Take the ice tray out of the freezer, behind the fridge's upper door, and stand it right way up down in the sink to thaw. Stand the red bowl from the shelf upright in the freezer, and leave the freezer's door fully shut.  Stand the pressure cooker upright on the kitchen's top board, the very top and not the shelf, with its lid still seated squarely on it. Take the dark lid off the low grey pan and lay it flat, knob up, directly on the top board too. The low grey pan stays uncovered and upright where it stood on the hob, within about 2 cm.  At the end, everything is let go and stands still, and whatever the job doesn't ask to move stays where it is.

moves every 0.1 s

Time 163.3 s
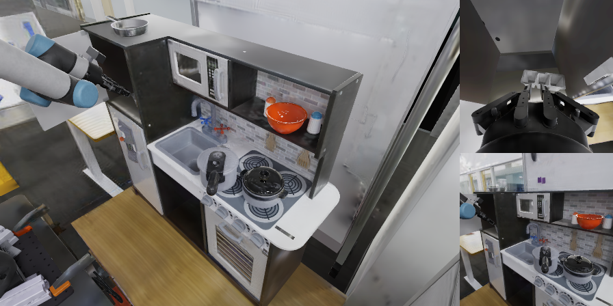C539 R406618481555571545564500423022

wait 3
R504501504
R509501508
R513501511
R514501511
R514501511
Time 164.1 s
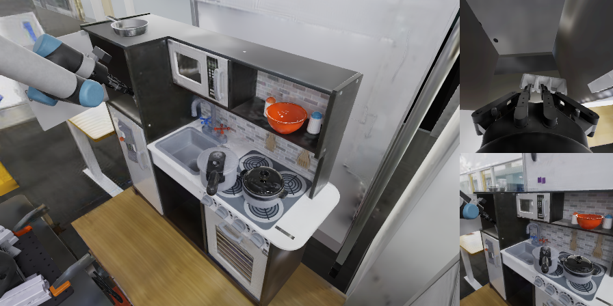C539 R410619484554571545564500423022

R514500511
R513500512
R510499509
R507505506
R505510504
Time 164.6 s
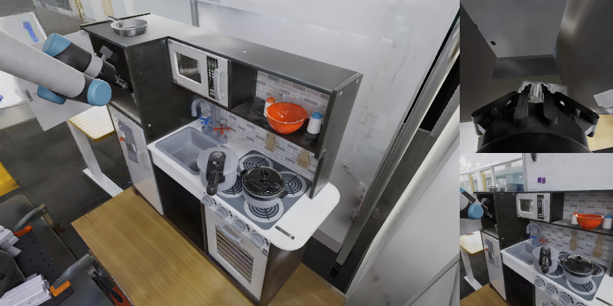C539 R414620487554571545564500423022

R505515504
R504512504
R504510504
R503509504
R503507503
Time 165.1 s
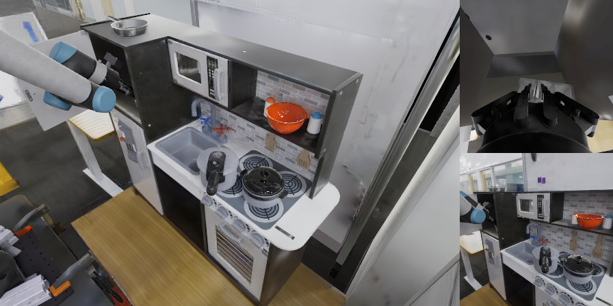C539 R415626488554571545564500423022

R502503502
R502500502501500500478
R502500502501500500478
R501500501500500500479
R501500501500500500492
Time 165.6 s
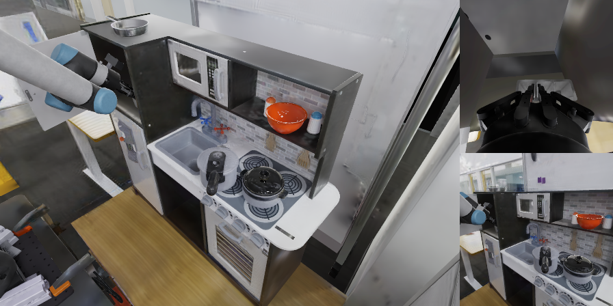C539 R416627489554571545564500423008

R501500500500500500492
R501500501500500500492
R494493501
R489486502
R480480498
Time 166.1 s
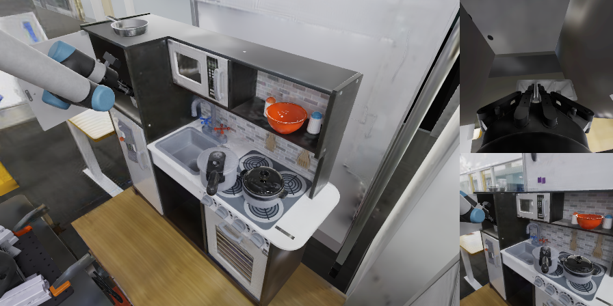C539 R414626489554571545564500423008

R477479495501499500492
R468475489501498500492
R463471485501497500492
R465467475500496499492
R472466467500495499492
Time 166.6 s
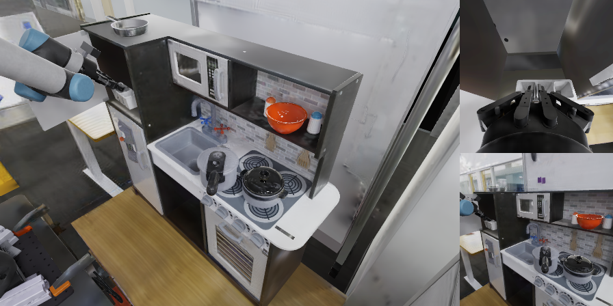C539 R400614482553571547567500426008

R482467459500495500492
R486468456501495500492
R490471458501496500492
R491474462501496500492
R495484478
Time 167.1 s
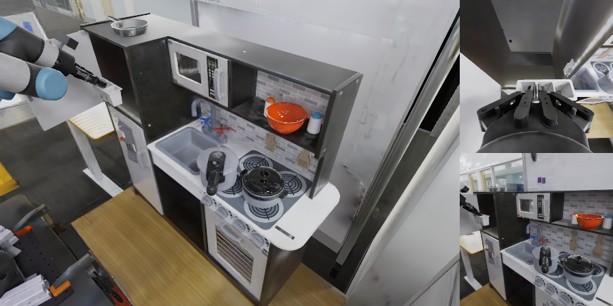C539 R394601464549571551572500430008

R498492490
hold
R500498499
R500498500
R500498500
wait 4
R510504495
R533517482499500500492
R560531463
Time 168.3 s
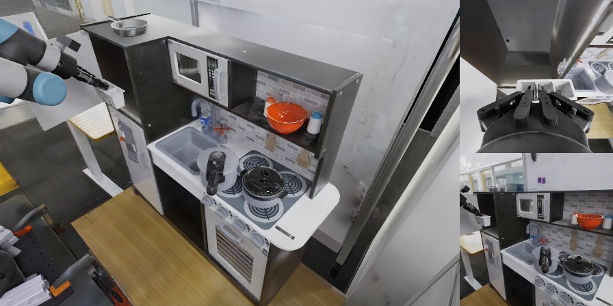C539 R401604459549571551572500431008

R575540446
R572539438
R558532441
R536520458501500500492
R516509479
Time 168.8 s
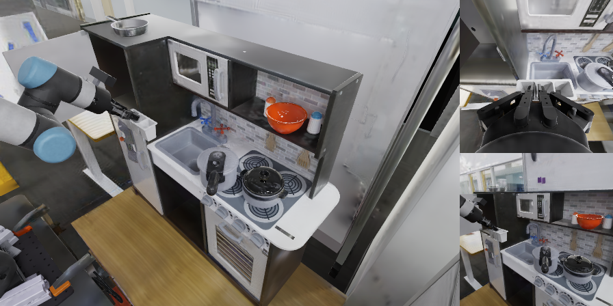C539 R426617436549571551572500431008

R503503495
hold
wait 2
R504503503
R517511511
R536523522
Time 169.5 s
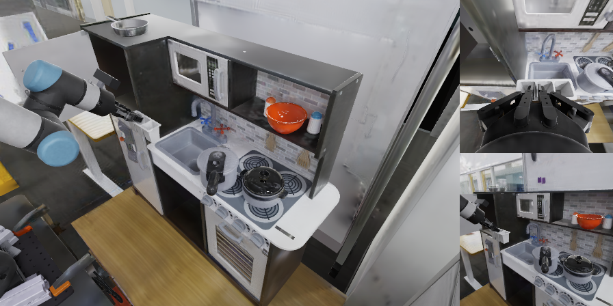C539 R428619437549571551572500431008

R553538531
R563552534
R566564532
R562572527
R554572520
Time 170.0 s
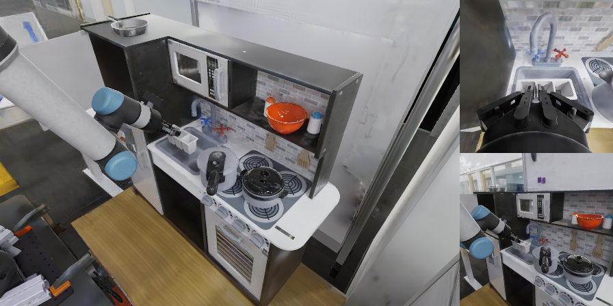C539 R457646451549571551572500431008

R541562513
R526542506
R512520503
R504505501
hold
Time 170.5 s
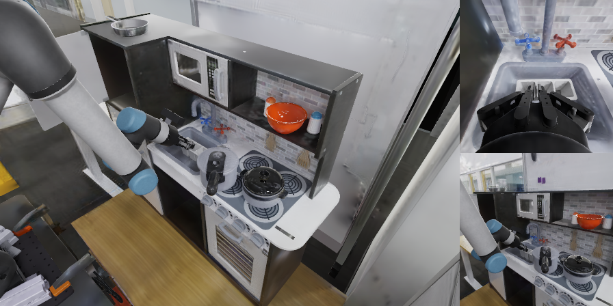C539 R466659453549571551572500431008

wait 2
R500506500
R500511499
R500512499
R501508500
R501504500
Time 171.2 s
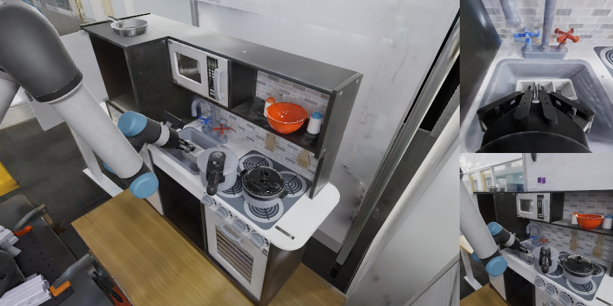C539 R466663453549571551572500431008

R501503500
R500502500500500500514
R500502500500500500514
R500501500500500500514
hold
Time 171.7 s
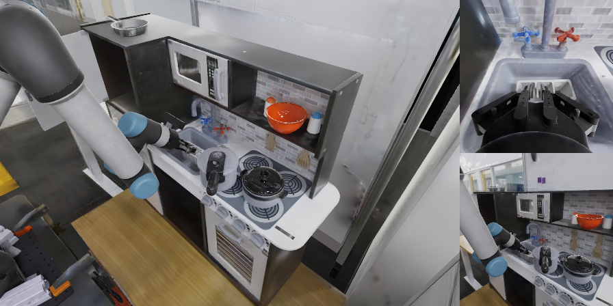C539 R466663453549571551572500431022

R498492498
R496483496
R493468493
R491461491
R495461478501494499500
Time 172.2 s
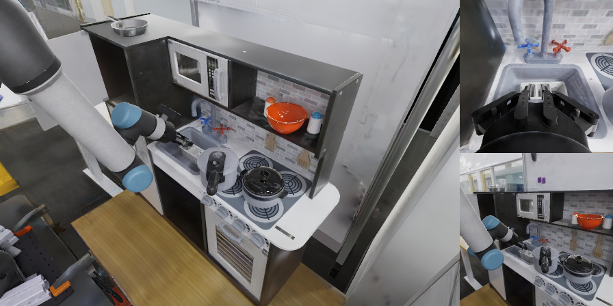C539 R464654451549571551572500431022

R500468466501488499500
R504471456502483499500
R504469454502482499500
R504468453503482499528
R504469452502481499528
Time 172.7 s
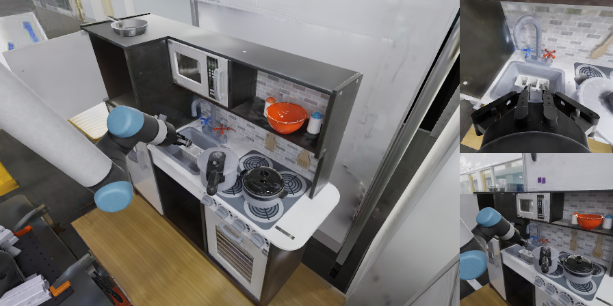C539 R465639431534568564588501452029

R504469453502481499527
R503469452502481498514
R503469453503482498500
R503469452503482499500
R503471457502483499500
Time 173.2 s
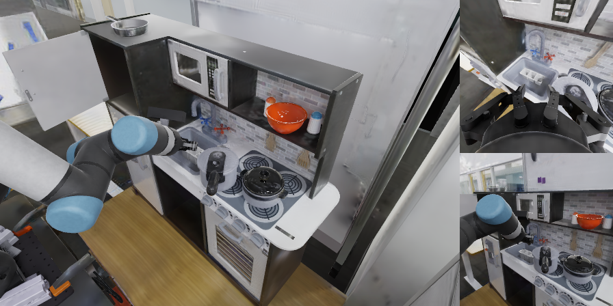C539 R467627412517566574597501477050

R503473461502485499500
R502484477501491498500
R502492490501496499500
hold
hold
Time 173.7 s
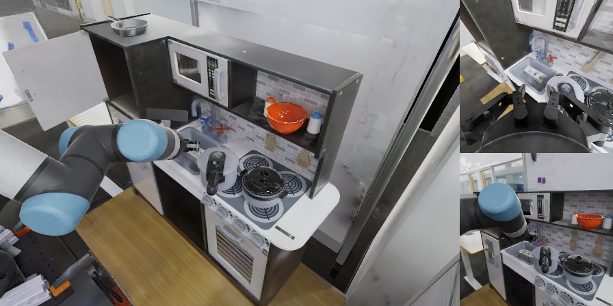C539 R468620402507564576600500490050

hold
hold
R515502487
R547509455499500500500
R573515424
R566514425
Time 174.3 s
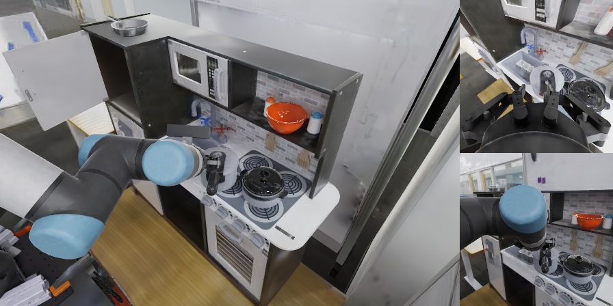C539 R481623389507565576600500490050

R534508457
R508503487
hold
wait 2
R500506502
R500511505501501500500
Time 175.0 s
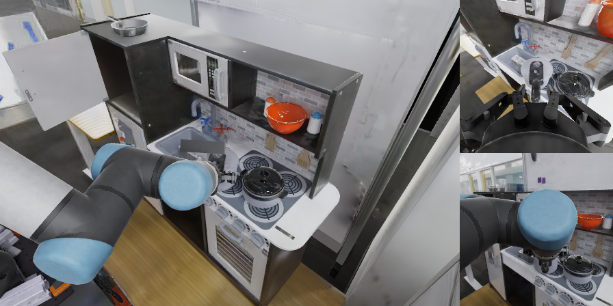C539 R490626379508565576600500490050

R500516507
R500516508
R500517508500501501500
R499517508
R498512506
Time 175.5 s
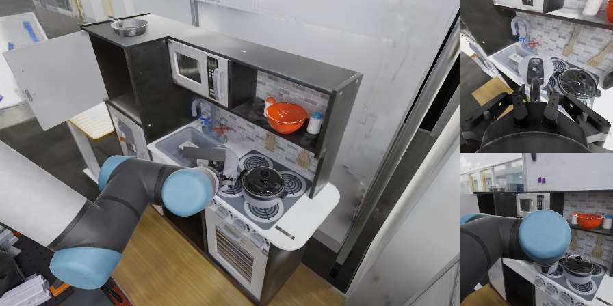C539 R490632381509564576599500488050

R499512506
R499513507
R499517508
R499516508
R499512506
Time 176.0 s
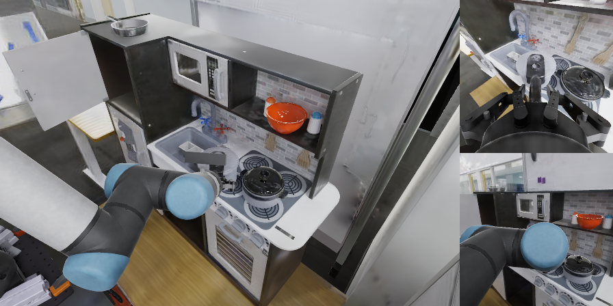C539 R491638384509564576599500488050

R499511506
R498511506
R498510505
R498506504
R499503502500500500460
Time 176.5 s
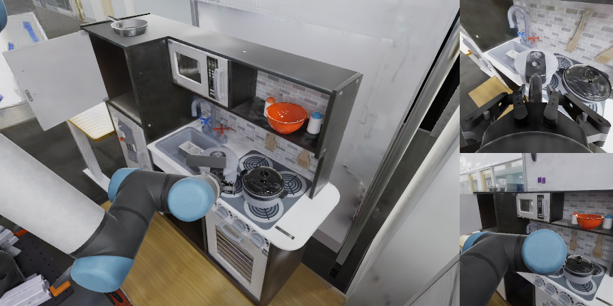C539 R491641386509564576599500488049

R499502502500500500460
R499502501500500500460
R498502501500500501467
R498502501500500501472
R498502501500500501472
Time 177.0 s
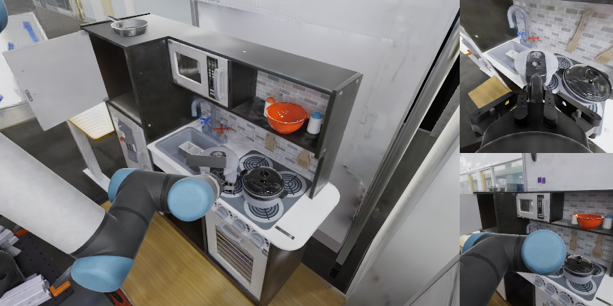C539 R491641386509564576599500488027

R497490499500500501472
R495478497
R495464496500502500490
R496458497500505499490
R497448497500508499490
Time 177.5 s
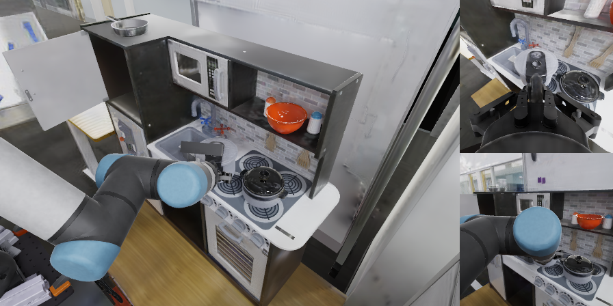C539 R489629385512564576599500485027

R496442496500509500490
R496438496500510500490
R496438496500510500490
R497438496500510500490
R497438495500509500490
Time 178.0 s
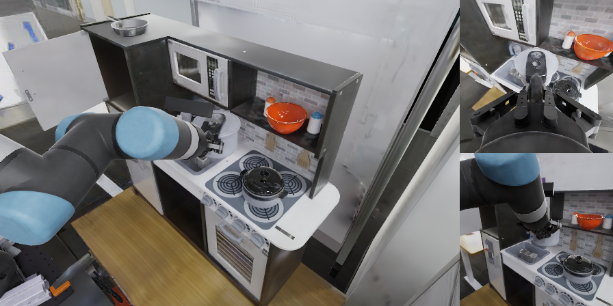C539 R487602383522564573595501470027

R497437495500509499490
R496437495500509499490
R496437495500510499490
R496437495500510500490
R497436495500510499490
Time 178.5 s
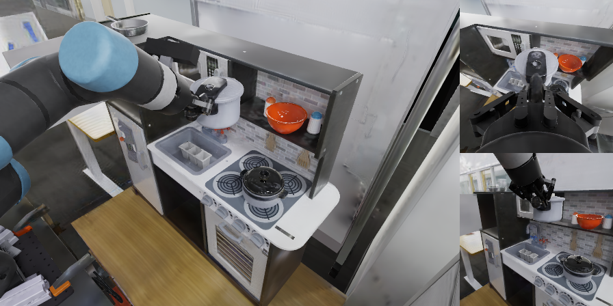C539 R485575381533564569590501457027

R497436495500509499490
R496437495500509499490
R496437495500510500490
R496442496500509500490
R497446497500508500490
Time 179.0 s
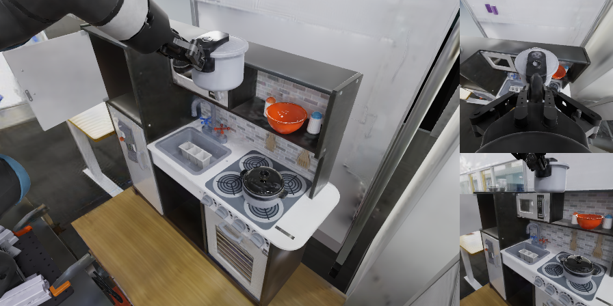C539 R483549379542564564583501444027

R497467498499504499490
R498484499
R499497500
R499497501
R499497501
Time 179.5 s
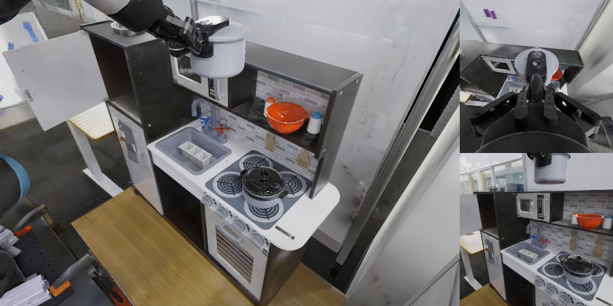C539 R483543379544565562581500442027

hold
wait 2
R507499506
R524498523499500501490
R545499549
R558502575
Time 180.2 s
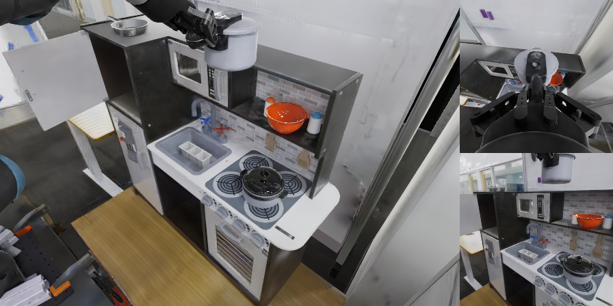C539 R493542390544565562582500442027

R558508592500501500490
R548511591501501499490
R530510568
R514506533
R504503509
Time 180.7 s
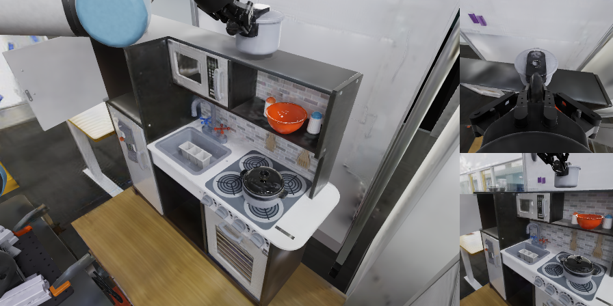C539 R508545419545564562581500441027

R501502500
R501502500
R501502500
R501502500
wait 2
R501505499
R501509499
R500510499
R500509500
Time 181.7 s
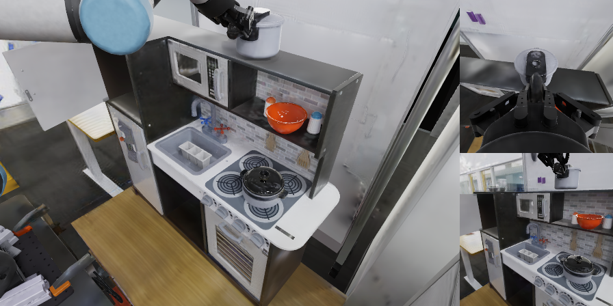C539 R509547419545564562581500441027

R500506500
R500504500
R500503499500500501522
R500503499500500501522
R500501500500500500522
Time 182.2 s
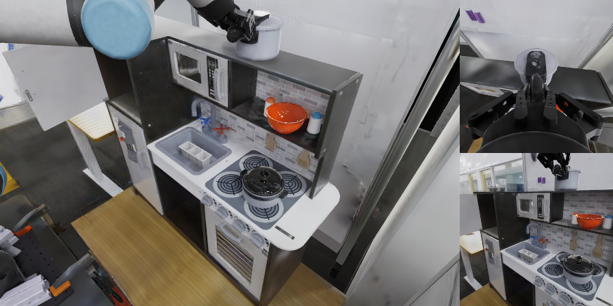C539 R509549419545565562581500441041

R500500500500500500515
hold
hold
R496491493
R491483487
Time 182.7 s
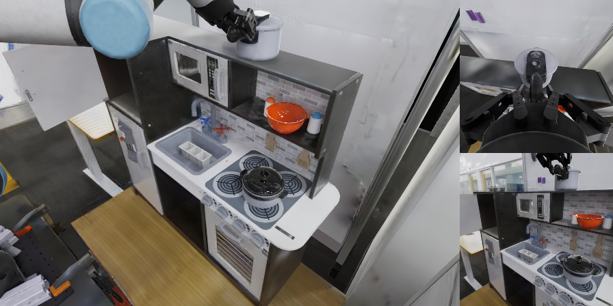C539 R508548418544565562581500441050

R483470476
R479463471
R476463467500502500500
R476468467499504500500
R478474470499506501500
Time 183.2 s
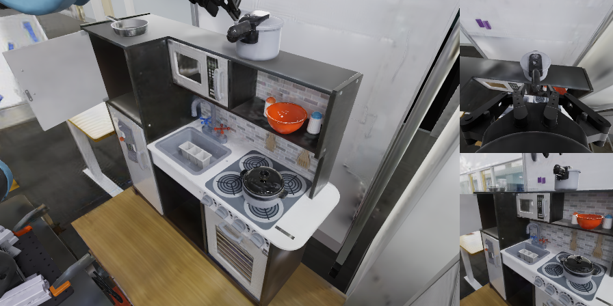C539 R500535407545565561580501440050

R480478473499505501500
R488487484499503501500
R494494493
hold
hold
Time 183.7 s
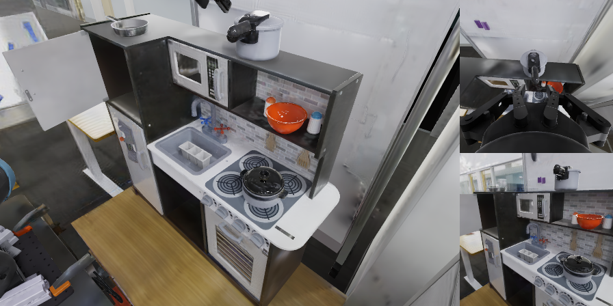C539 R495530400547567558577500436050

hold
R503504499
R512517497500502500500
R525539495499503501500
R535561492499505502500
R541580490498506502500
R541594487498508503500
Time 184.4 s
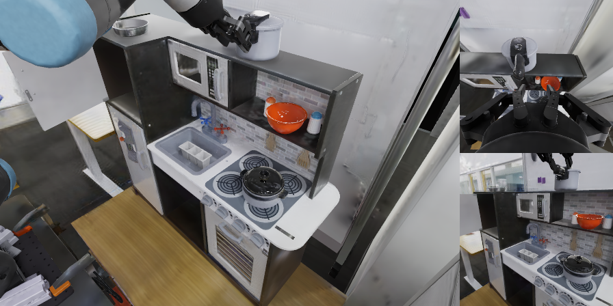C539 R507553397550568553573500431050

R538604485497509503500
R531609483498509503500
R522610482498509503500
R513607482498509503500
R504598482497509503500
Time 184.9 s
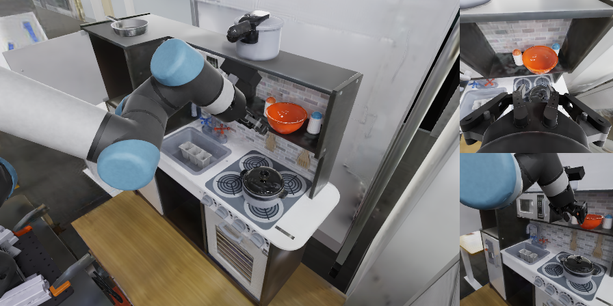C539 R519600390554572544563500422050

R497586483498508502500
R493571485498506502500
R492554489499505502500
R494533493499503502500
R497515496
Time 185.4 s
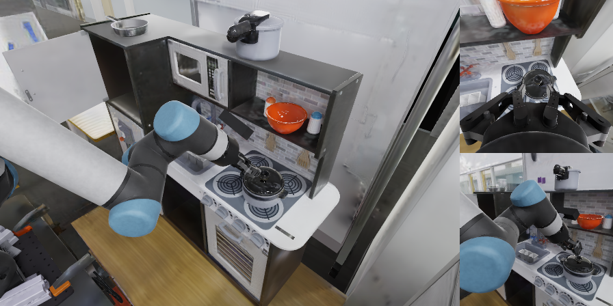C539 R516625385555574538556500417050

R499505498
R499503499
R499503499
hold
hold
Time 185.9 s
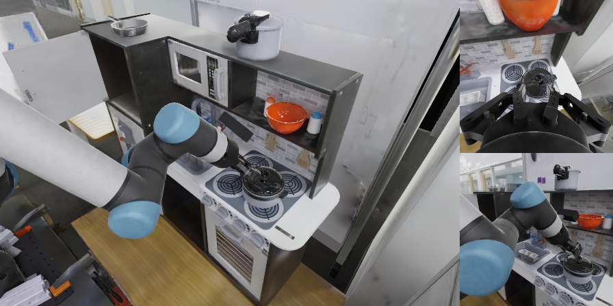C539 R516626384555575537556500417050

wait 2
R505503503
R510505505
R514507507
R514506507
R514505508
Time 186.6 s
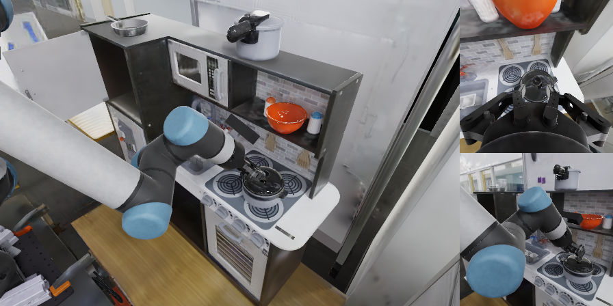C539 R520629386555575537556500417050

R514505508
R513504507
R512507507
R510508507
R509510507
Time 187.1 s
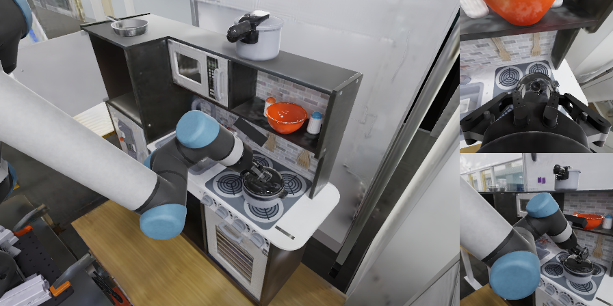C539 R525633389555575537556500417050

R508508506
R508508506
R506504505
R505502504
R503499503500500499460
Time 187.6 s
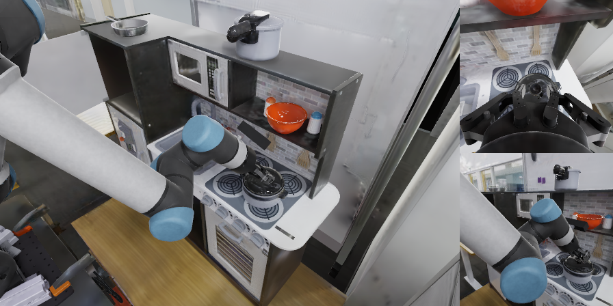C539 R527636390555575537556500417049

R502499502500500499460
R501498502500500499460
R501498502500500500467
R501499502500500500472
R501499501500500500472
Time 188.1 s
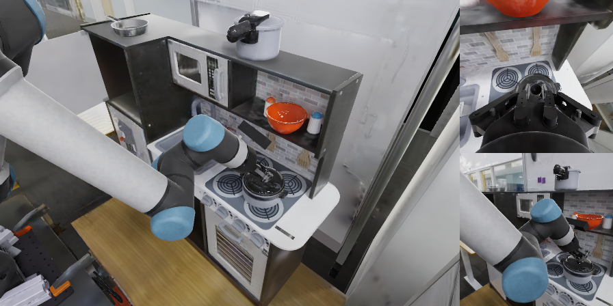C539 R528636391555575537556500417028

R499487500500500500472
R499475499
R495461494
R493455490
R490445485
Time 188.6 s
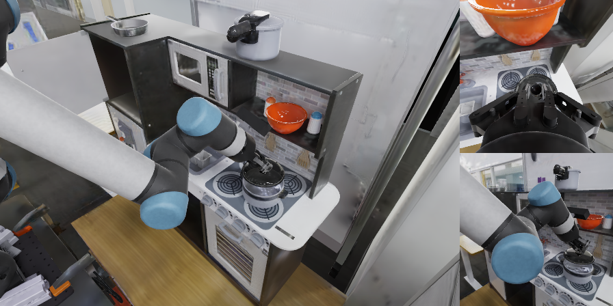C539 R526626389555575537556500417028

R488440483
R487436482
R486436482
R487436482
R487435481
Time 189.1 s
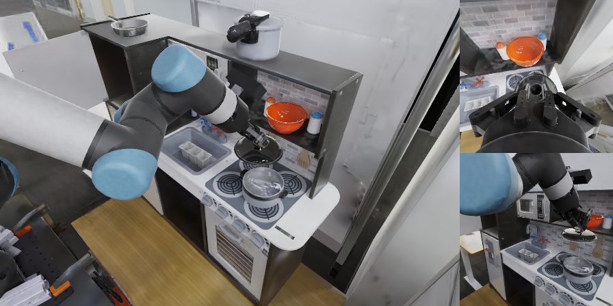C539 R520596381555575537556501417028

R487434482
R487434482
R487434482
R487435481
R488439483
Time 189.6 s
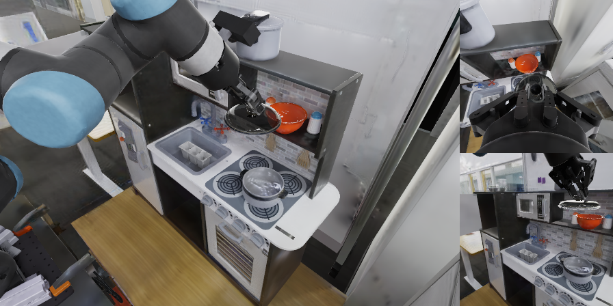C539 R514569373555575537556501417028

R489444484
R493465491
R497483495
R499496500
R500496499
R500497500
